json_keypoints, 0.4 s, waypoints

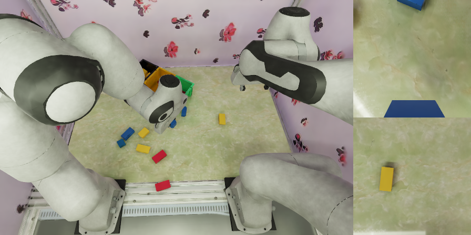R 327 -305 316, -2 -3 -100, 4 -100 3, 78. L 306 17 95, -1 1 -100, 81 -59 -1, 31. Camera -115 1 851, 51 -1 -86, -2 -100 0
{"right": {"points": [328.8, -301.0, 436.0, 325.1, -255.7, 314.7, 328.5, -353.6, 317.5]}, "left": {"points": [307.6, 15.9, 214.9, 327.0, 1.9, 94.6, 286.0, 31.7, 95.2]}}

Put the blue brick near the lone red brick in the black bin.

{"left": {"points": [438.5, 89.5, 237.1, 451.0, 81.0, 116.9, 425.0, 99.4, 117.2]}}
